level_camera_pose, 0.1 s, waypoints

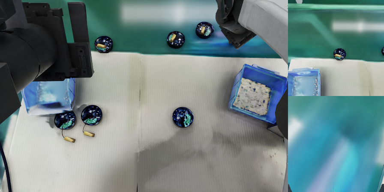R 289 521 382, 65 68 34, 45 1 -89, 39. L -138 310 185, -1 67 75, 100 0 2, 74. Camera 537, 0 94 35, 100 0 0
R572630345565568534545501411039 L465577296499567575600500502074

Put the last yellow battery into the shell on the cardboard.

R571631345564569534547500412039 L465578296499567574600500502074
